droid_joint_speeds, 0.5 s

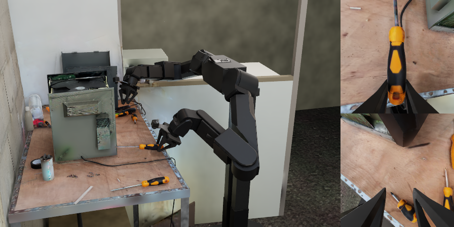R joints -28 68 25 -110 -90 -4 68, 514 -307 115, 36 48 -80, 46 -84 -29, 40. L joints 25 -50 -35 138 56 61 -71, 471 221 85, 56 -27 -78, -5 -95 30, 25. Torso joints 20. Base. Camera 845 1683 783, -26 -90 -34, -96 28 0

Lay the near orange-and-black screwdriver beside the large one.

[0.00, 0.07, 0.08, 0.14, 0.25, 0.18, 0.04, 0.59, 0.12, -0.23, -0.10, -0.19, 0.11, -0.19, -0.02, 1.00, 0.000, 0.000, 0.000, 0.000]
